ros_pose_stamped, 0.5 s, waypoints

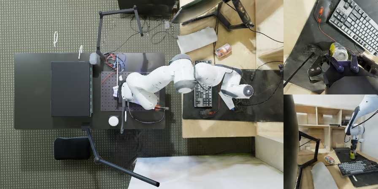R 622 -3 109, -3 -1 -100, -56 83 1, 66. Camera 4 -25 1945, 0 0 -100, 100 1 0
pose: {position: {x: 0.6220, y: -0.0025, z: 0.1095}, orientation: {x: 0.291, y: -0.957, z: 0.000, w: 0.018}}
gripper: {position: 0.0660}

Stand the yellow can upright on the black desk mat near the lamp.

pose: {position: {x: 0.6406, y: -0.0023, z: 0.0996}, orientation: {x: 0.304, y: -0.953, z: 0.000, w: 0.003}}
gripper: {position: 0.0651}
